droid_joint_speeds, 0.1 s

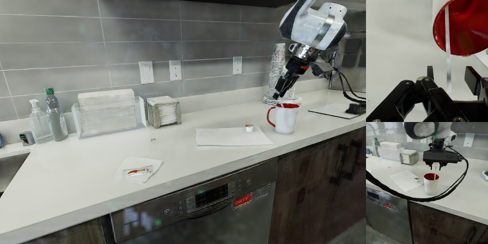R joints -33 19 4 -105 29 140 -67, 639 -301 147, 40 14 -90, -31 95 1, 47. Camera 42 398 314, 88 -36 -31, -40 -92 -5

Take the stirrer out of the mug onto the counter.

[0.00, 0.01, 0.00, 0.01, 0.00, 0.00, 0.00, 0.51]
